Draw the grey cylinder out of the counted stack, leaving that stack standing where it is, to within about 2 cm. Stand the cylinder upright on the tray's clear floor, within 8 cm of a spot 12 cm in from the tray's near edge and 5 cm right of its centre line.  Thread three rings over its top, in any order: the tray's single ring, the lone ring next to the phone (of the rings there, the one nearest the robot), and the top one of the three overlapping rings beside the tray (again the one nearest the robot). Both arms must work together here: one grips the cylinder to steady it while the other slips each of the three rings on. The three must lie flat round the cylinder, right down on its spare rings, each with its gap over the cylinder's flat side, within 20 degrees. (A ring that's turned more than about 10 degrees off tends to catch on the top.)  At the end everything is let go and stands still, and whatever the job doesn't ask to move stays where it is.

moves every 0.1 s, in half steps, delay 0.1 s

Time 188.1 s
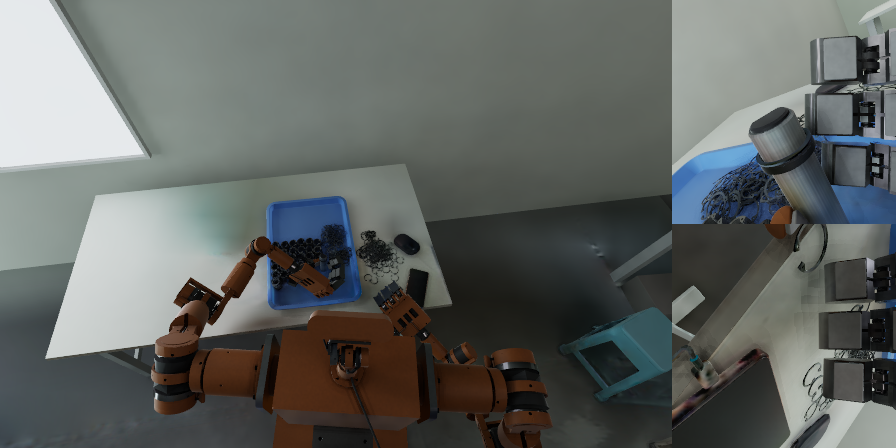C555 R551845383503592538485538409040e613799265 L485830429523511597596480479025e396778355

R496500499504500499494
R496500499
R494500498504500499500
hold
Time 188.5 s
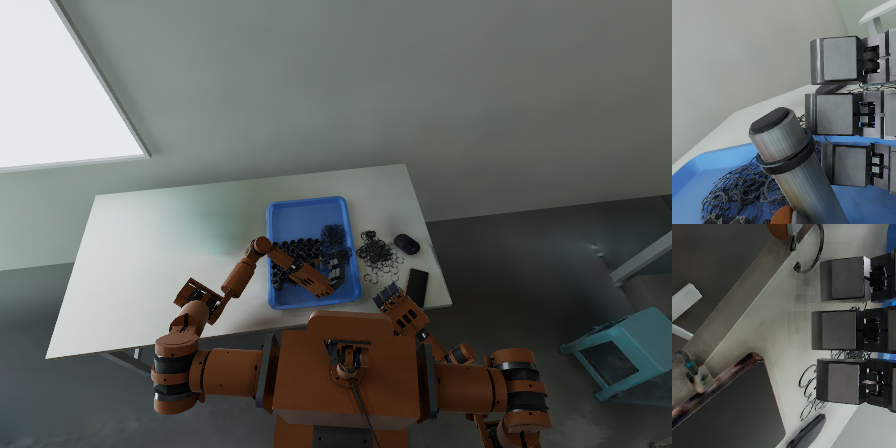C555 R550845383504591540486540410034e612799265 L485830429523511597596480479025e396778355

hold
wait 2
R499500498
R499502498502500501500
R497502497502500501495
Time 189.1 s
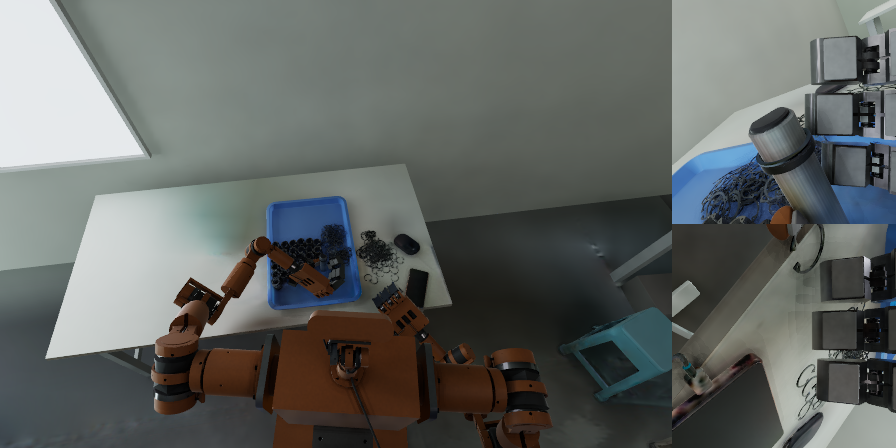C555 R549845382504591542486542410034e612799265 L485830429523511597596480479025e396778355

R497500497502500501495
hold
hold
R501502498
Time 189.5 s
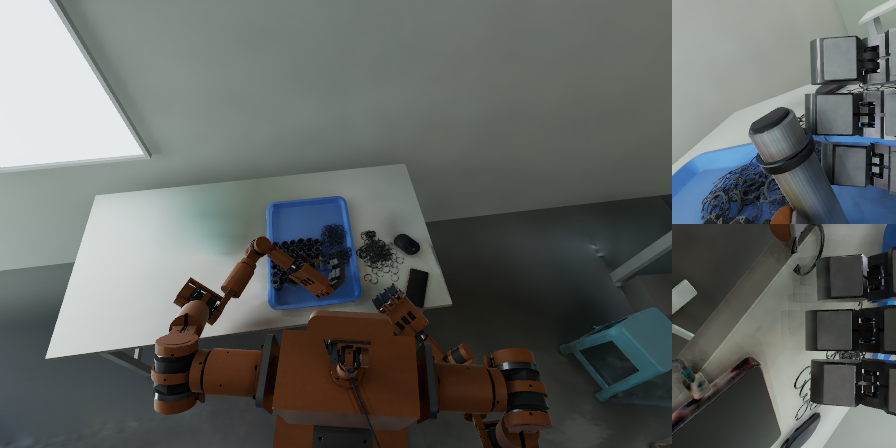C555 R549845382504590542486543411028e611799265 L485830429523511597596480479025e396778355

R501500496
hold
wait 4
R499502498
R498502499
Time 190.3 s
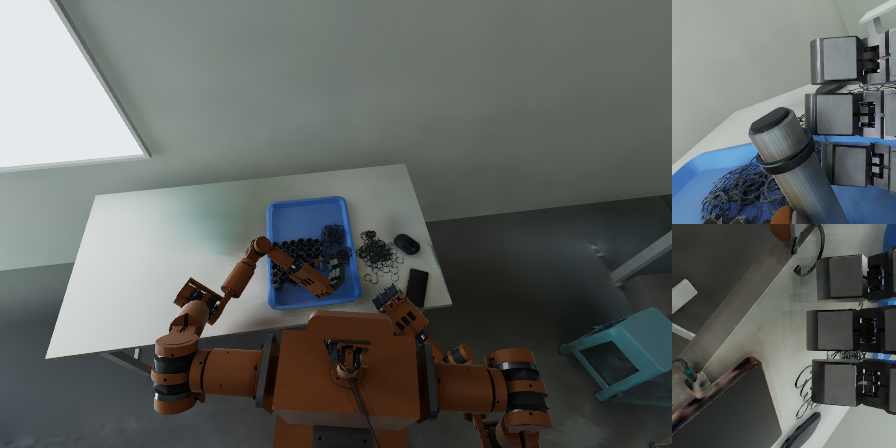C555 R549845382504590543485543411028e611799265 L485830429523511597596480479025e396778355

R501502498
R501500496
R502500494
hold
